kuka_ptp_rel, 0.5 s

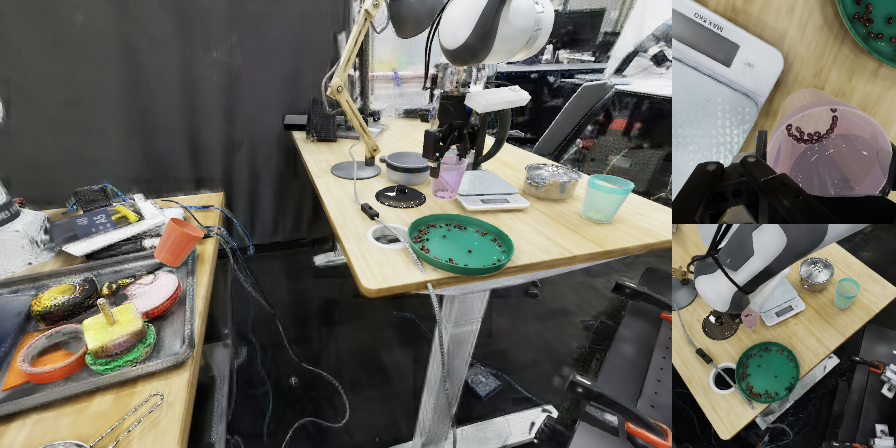R joints 1 19 -12 -125 7 143 -5, 550 -106 85, -1 0 -100, 19 98 0, 75. Camera 215 527 341, 65 -58 -49, -67 -74 -1

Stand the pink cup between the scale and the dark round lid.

PTP_REL {A1 -0.01, A2 2.92, A3 0.34, A4 -0.24, A5 1.42, A6 3.02, A7 -0.89}
GRIP(34.1)
